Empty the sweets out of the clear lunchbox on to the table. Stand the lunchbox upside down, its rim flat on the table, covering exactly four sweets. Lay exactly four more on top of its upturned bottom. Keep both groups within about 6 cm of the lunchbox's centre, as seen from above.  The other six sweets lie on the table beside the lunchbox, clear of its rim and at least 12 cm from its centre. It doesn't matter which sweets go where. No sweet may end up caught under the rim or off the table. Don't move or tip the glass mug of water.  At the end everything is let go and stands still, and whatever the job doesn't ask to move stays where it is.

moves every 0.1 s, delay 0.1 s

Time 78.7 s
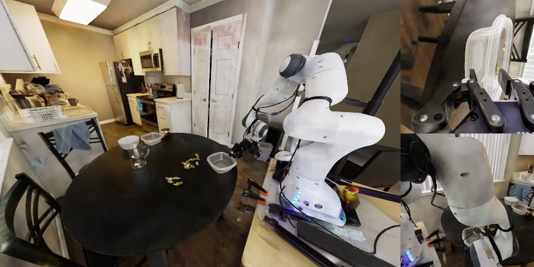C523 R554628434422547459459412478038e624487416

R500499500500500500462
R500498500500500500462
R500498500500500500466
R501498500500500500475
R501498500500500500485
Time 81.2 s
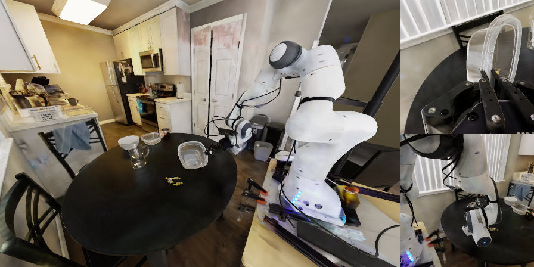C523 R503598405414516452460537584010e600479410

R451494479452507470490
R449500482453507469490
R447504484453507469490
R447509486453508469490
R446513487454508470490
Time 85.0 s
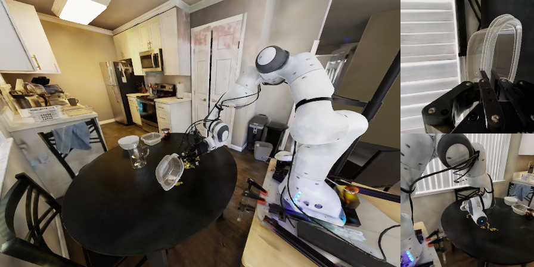C523 R469601391416518448516598508010e583487411

R494531505502502499490
R503534513503502498490
R509536517504502497490
R511538516505501496490
R512540513506500495490
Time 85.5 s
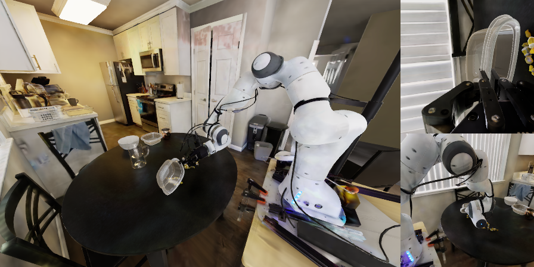C523 R471610394416520449519598509010e581491414

R512547512507500493490
R513553512508500491490
R512559510509500488490
R510562507510499486490
R506558504511498486490
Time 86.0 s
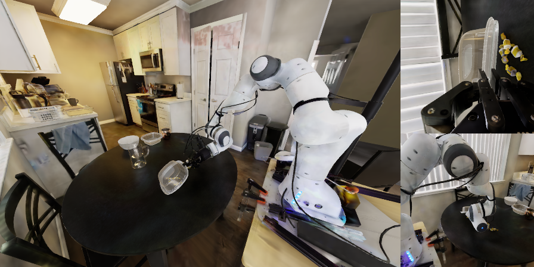C523 R477622398418532452528595514010e579494415

R503552502511498486490
R498536500508498490492
R496523501506499494493
R495516502504500497493
R496513503502500498493
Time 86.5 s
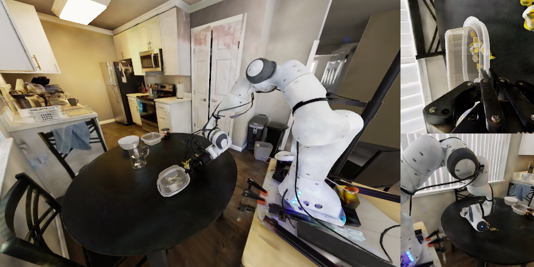C523 R478630397423542453536591521006e576496414

R497512503
R497512503
R497511502
R497509502
R498507501
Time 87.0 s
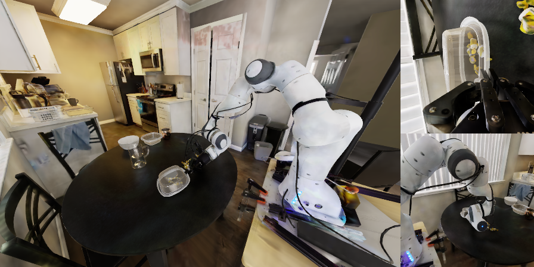C523 R478633398423543453537590522007e574497414

R499504500
hold
hold
hold
R500498500
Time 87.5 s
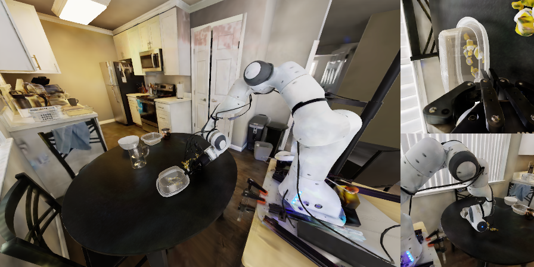C523 R477634398423544453538590522007e573498414

R500498500
R500498500
R500498500
R500498500
R500498500
R500498500
R500498500
R500498500
R500498500
R500498500
R500498500
R500497500500500500523
R500497500500500500523
R500496500500500500522
R500495500500500501513
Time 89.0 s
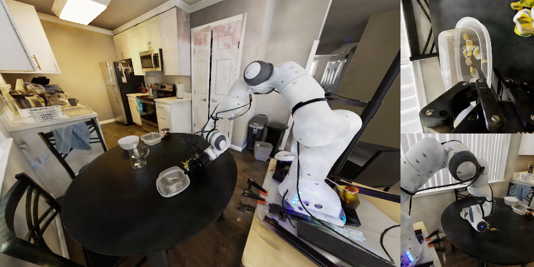C523 R477634398423544454538590522026e574497414

R512489506503499501500
R524483513505497502500
R526469513517490504500
R524456510527484506500
R519449504534478507500
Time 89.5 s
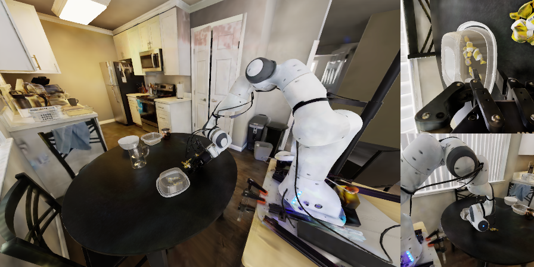C523 R481629403424547456533587536030e576491410

R515447499538474506500
R513457499538469505500
R512469500538467504500
R510481504536465504500
R510489508535464504500
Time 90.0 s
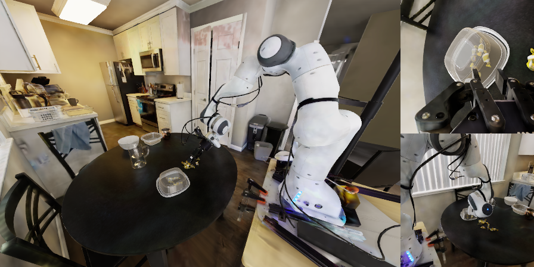C523 R482614407434562457506560580030e578476399

R510494512534464504500
R508496515534464504500
R505496517533464504500
R504495517533464504500
R503495518533464504500
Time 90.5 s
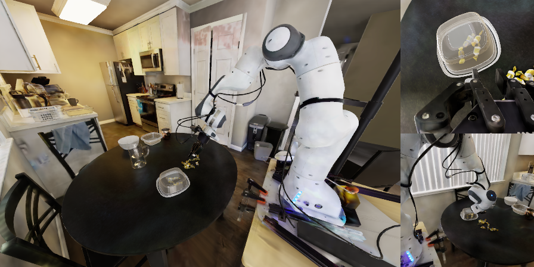C523 R484611412449577463464520591030e577472392

R504495519533464504500
R505497524530461502500
R506500529527459501500
R506505538523457498500
R506509545519456497500
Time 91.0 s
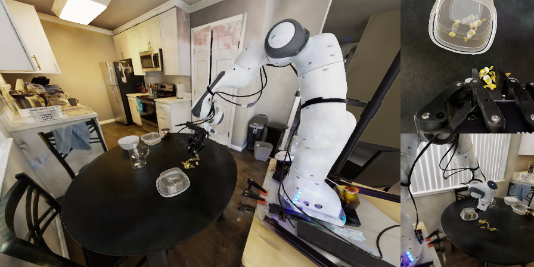C523 R485609422461588474425486564030e576471389

R506513548516454495500
R505517549515453493500
R504521551515453492500
R503522550515453492500
R503522550515453492500
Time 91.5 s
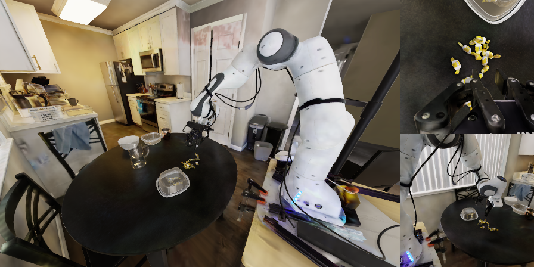C523 R487610440480596481402481509030e572475393

R504521551515453491500
R505521552515454491500
R506520552514455491500
R506519546512461491500
R507517541511466491500
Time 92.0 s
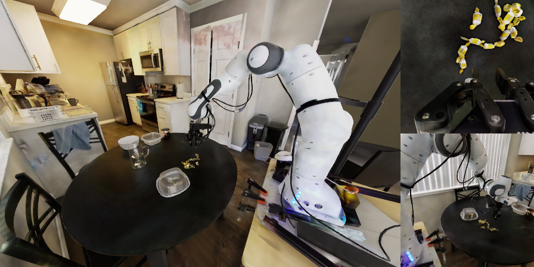C523 R487614457493600495412491453030e567482397

R507515528507478493500
R506512517504487494500
R506510510501493495500
R506509507501496495500
R507509506500497495500
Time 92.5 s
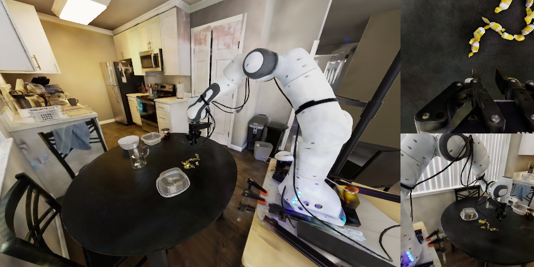C523 R487616463496600500422497438030e565486399

R508509506500498495500
R507508505500499496500
R504506504
R502503501
hold
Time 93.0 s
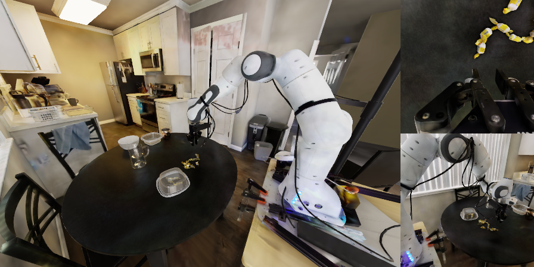C523 R489618464500600500423500436030e564487399

hold
R500498499
hold
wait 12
R506510495500503500512
R511522490500507500512
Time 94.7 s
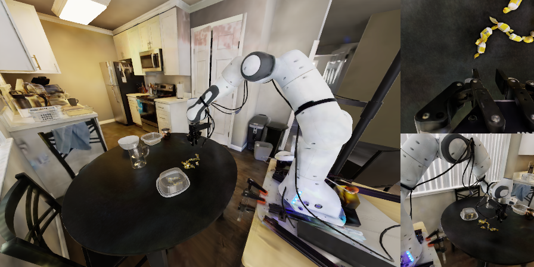C523 R489618464501600500422500437034e564488400

R513534488500508500508
R512543488500509501500
R506543492501506502500
R501541496501504502500
R497535500501502502500
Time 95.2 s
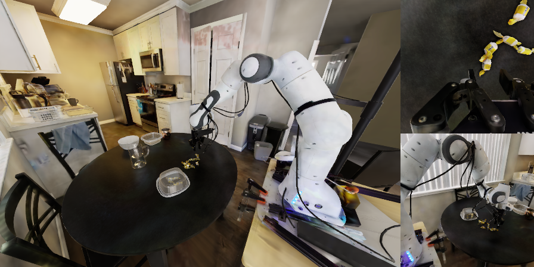C523 R494630460502600499417501444042e563490400

R494530502
R493525503
R492522504
R491518505
R490515505
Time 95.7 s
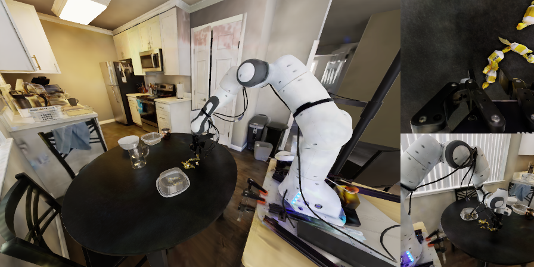C523 R495637459502600499417501444042e561493402

R490512506
R490510506
R491509506
R491509505
R491509505
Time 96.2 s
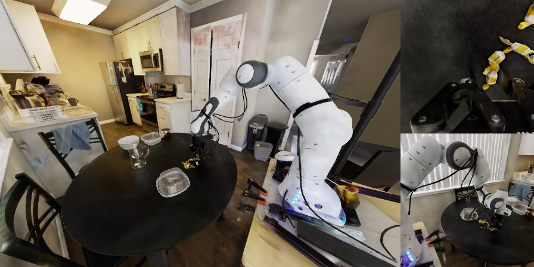C523 R495638459501600500417501444042e561495402

R492508504
R494506503
R497503502
hold
hold
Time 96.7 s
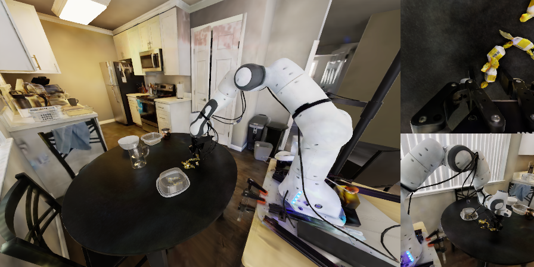C523 R493640460500600500417500445042e560497403

R501498499
R501498499
R501499498
R501499498
R501499498
R501499499
R502499499
R502499499
R502499499
R502499499
R502499499
R502499499
R502499499
R502499499
R501498499
R501498499
R501498499
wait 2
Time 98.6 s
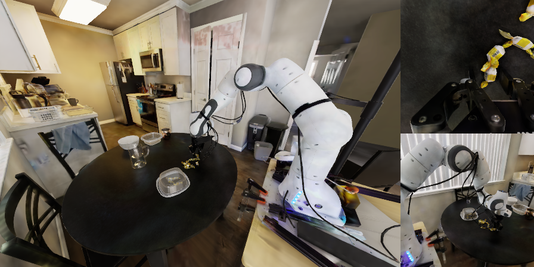C523 R493640460500600500417500445042e560497403

hold
hold
hold
hold
R499500501500500500460
R499500501500500500460
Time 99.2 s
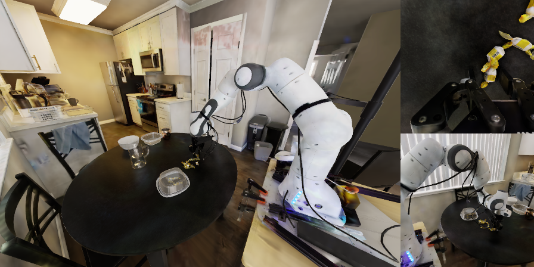C523 R493640460500600500417500445038e560496403

R499500501500500500462
R499500501500500500472
R499499501500500500481
R499499501500500500487
R499479501500500500487
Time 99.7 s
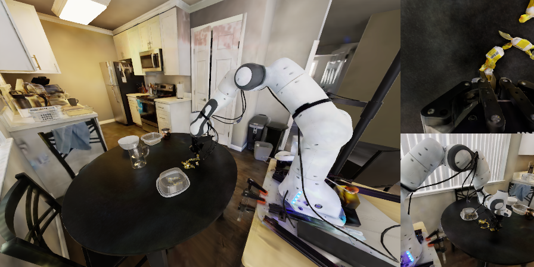C523 R493640460500600500417500445013e560495402

R500460501500500500487
R499438496
R500423490
R496431469
R491446450
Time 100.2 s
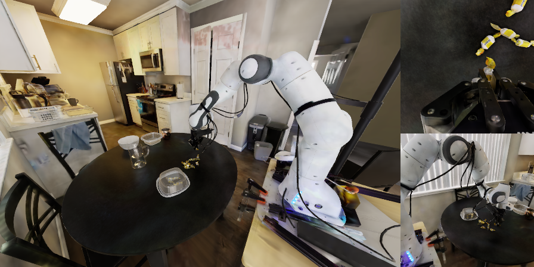C523 R491621461499600501417500445013e563487397

R485471427
R480489413
R478499407499502498490
R475502407500503499490
R474501411501503500490
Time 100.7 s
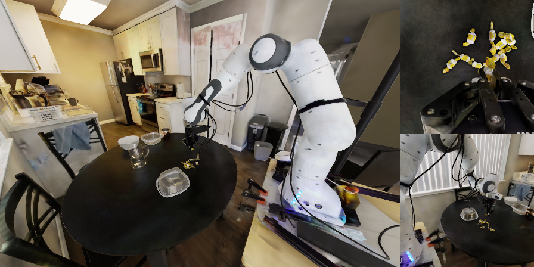C523 R481614428501600499418500442013e563477384

R474499414501503501490
R474498415502503501490
R474498416502503501490
R476501422502503501490
R477505429502503501490
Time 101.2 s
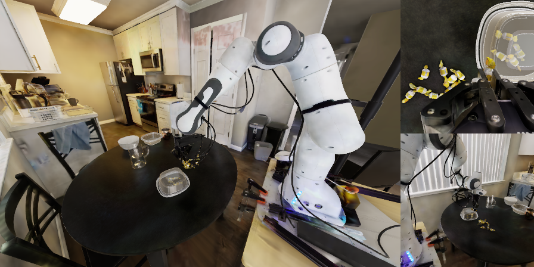C523 R471613398501600498418499443013e560475375

R484516453502503500490
R490526475502503500490
R495529493503503501490
R496530503503503501490
R496525505503502501490
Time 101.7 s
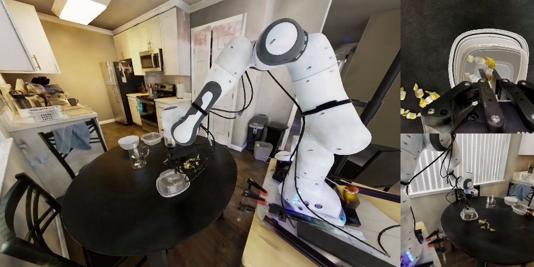C523 R468619385501600498418499443013e556476370

R496519504502502500490
R494512503
R493508502502502501490
R492506503502502501490
R492506503502502501490
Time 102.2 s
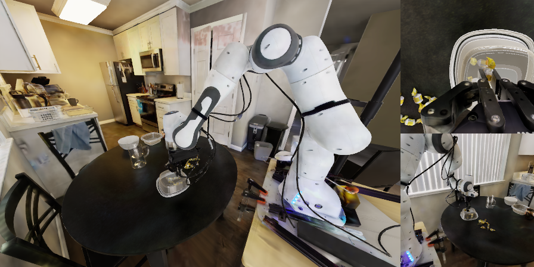C523 R469622386501600498418500443013e554478371

R493506503502502501490
R493506503502502501490
R494506502
R495505501
R496503500
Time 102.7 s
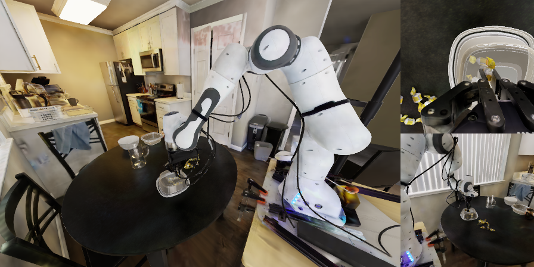C523 R468623386500600500417500445013e554479371

R498501500
hold
R500498499
R500498499
R501498499
R501499499
R501499499
R501499499
R502499499
R502499499
R502499500
R502499500
R502499500
R502499500
R502499500
R502499500
R502498500500500499517
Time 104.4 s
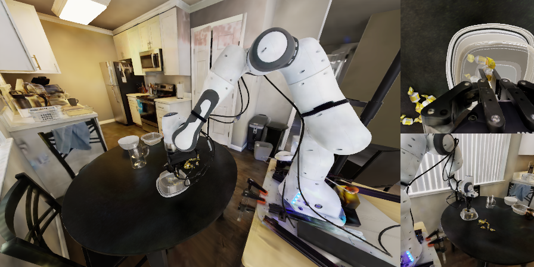C523 R467624386500600500417500445013e553480371

R502498500500500499517
R503482502500501499517
R505466505500501499508
R515464525500506500500
R526468544500511500500
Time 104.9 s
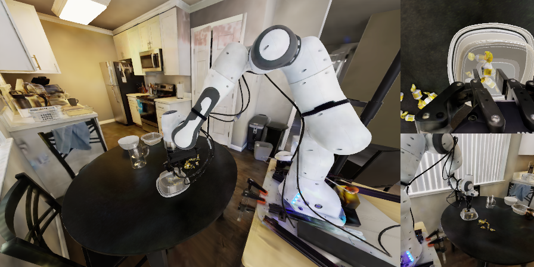C523 R467618388500600501416501445030e556478372

R539481563499516500500
R546492573499518500500
R547500575498519500500
R545505574498518501500
R540512569498517501500
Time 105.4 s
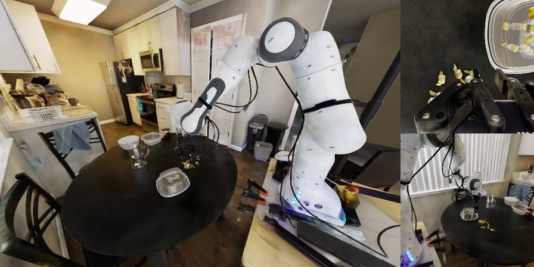C523 R482614415502600501406502466030e563473376

R536519566498516502500
R528523556499513502500
R521528548499511503500
R510523530499506503500
R500517516499502503500
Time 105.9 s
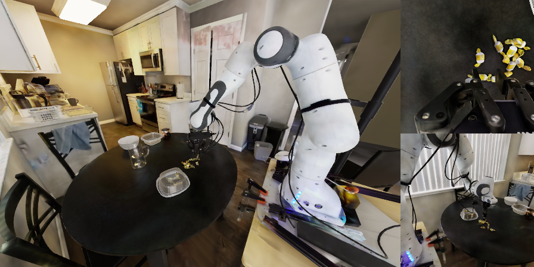C523 R496619436502600501401502485030e565474383

R493511508
R490507505
R490505504
R491506504
R492506504
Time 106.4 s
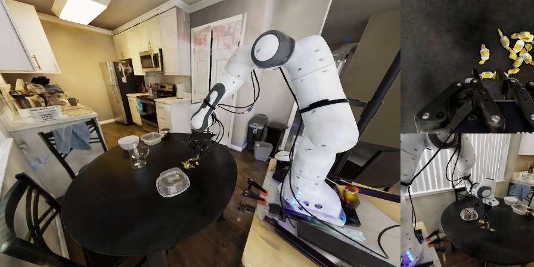C523 R496620437501600501401501485030e565476385

R495505503
R497504502
R499501501
hold
hold
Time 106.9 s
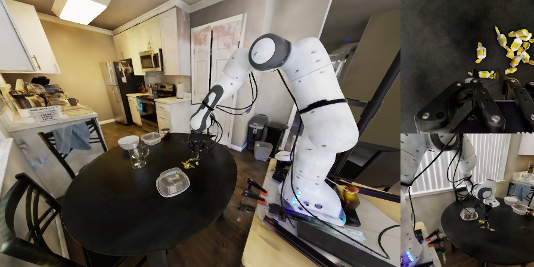C523 R494622437500600500401500484030e564477386

R501498499
R501498499
R501499499
R501499499
R502499499
R501499499
R502499499
R502499499
R502499499
R501499499
R501499499
R501499499
R501499499
R503512490500500499512
R504526481500500499512
R503537481500501500509
R501544486
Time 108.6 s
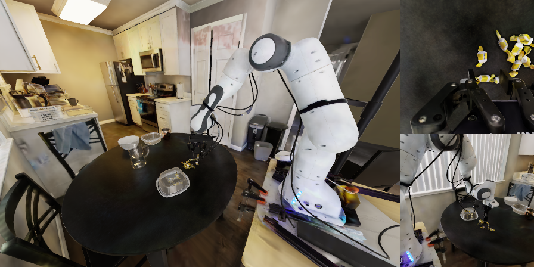C523 R495625434500600499401500483042e563478386

R499542493
R497536498
R495528501
R493522502
R492517503
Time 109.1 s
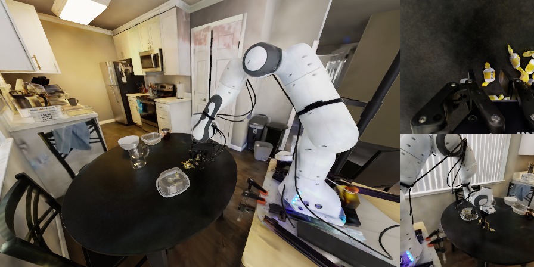C523 R497637431500600499401500483042e559483389

R491514503
R491511503
R492509503
R492508503
R492508503
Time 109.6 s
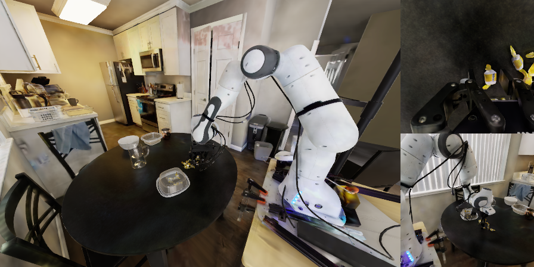C523 R497638431500600499401500483042e558485389

R493507502
R496506502
R499504503
R501501503
R502499503
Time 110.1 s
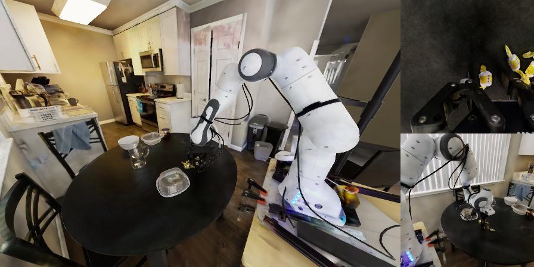C523 R495640432500600500401500485042e556486389

R502498501
R502498500
R501498499
R501498498
R501498498
R501498498
R501499499
R501499499
R501499499
R501499499
R501499499
R501499499
R501499499
R501499499
R501499499
R501499499
R501498499500499500460
